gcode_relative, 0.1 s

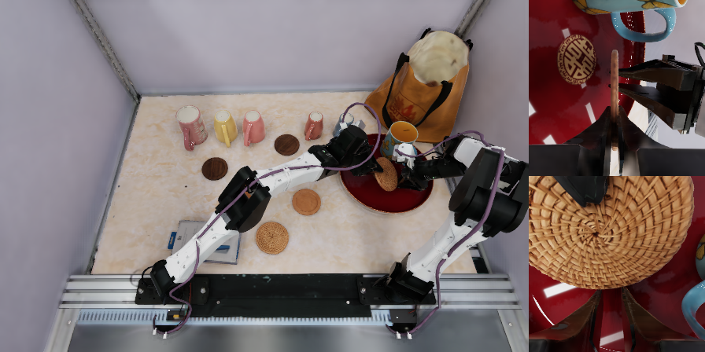R 323 -381 31, 24 61 -75, 94 -33 3, 19. L 342 -302 86, 31 -81 -50, -16 -56 82, 6. Camera -107 17 855, 49 4 -87, 1 -100 -4

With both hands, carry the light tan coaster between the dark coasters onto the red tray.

T1 G91 G1 X-0.3 Y-0.2 Z-0.3 A0.2 B0.2 C0.0 S18.4
T2 G91 G1 X0.0 Y0.0 Z0.0 A0.0 B0.0 C0.0 S0.0
